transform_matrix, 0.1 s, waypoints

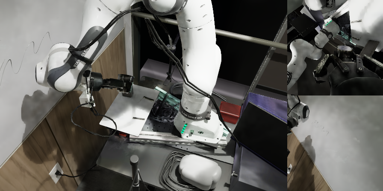R 288 55 247, -73 -55 -42, 66 -37 -66, 63. Camera -34 672 947, 25 -63 -74, -93 -37 0
matrix: -0.203 0.657 -0.726 0.288 0.752 -0.371 -0.546 0.055 -0.628 -0.656 -0.419 0.247; gripper: 0.063

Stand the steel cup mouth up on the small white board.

matrix: -0.184 0.693 -0.697 0.318 0.520 -0.533 -0.667 0.089 -0.834 -0.485 -0.262 0.217; gripper: 0.023
